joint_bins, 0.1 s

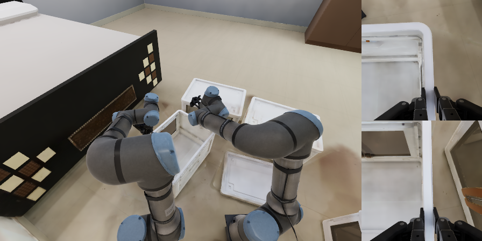R joints -66 -116 -95 -47 94 -26, 662 -82 294, 16 16 -97, 76 -64 2, 16. L joints -81 -106 -105 -70 106 -132, 507 279 300, -21 24 -95, 65 76 5, 16. Camera -65 66 1138, 65 -2 -76, -3 -100 0

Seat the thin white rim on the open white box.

128 128 128 128 128 128 0 128 128 128 128 128 128 0
